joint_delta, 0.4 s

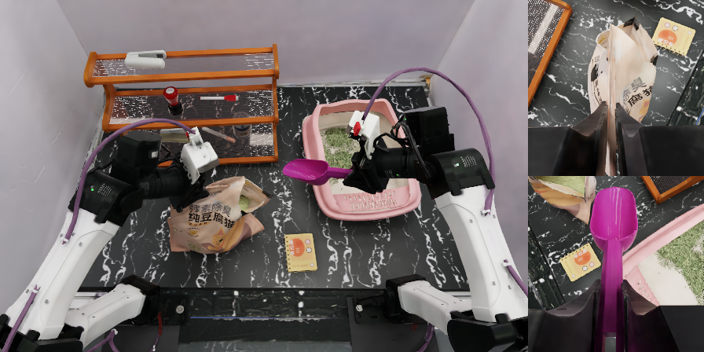R joints 11 63 76 -63 -41 -36, 221 -167 283, 36 72 -60, 89 -45 -1, 20. L joints -23 57 67 -53 29 27, 203 144 253, 40 -70 -60, -88 -47 -4, 7. Camera -166 10 934, 51 1 -86, 0 -100 -1

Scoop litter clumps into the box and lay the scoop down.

R499500500502502502480 L513509499516519536493
